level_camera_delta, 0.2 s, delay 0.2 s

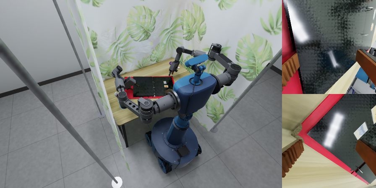R 339 1103 1183, -25 93 -27, -58 -37 -72, 68. L -56 1114 989, 66 75 11, 75 -66 3, 68. Camera 1166, 0 78 63, 100 0 0

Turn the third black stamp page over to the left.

R505517499499499499500 L490502499500500502501
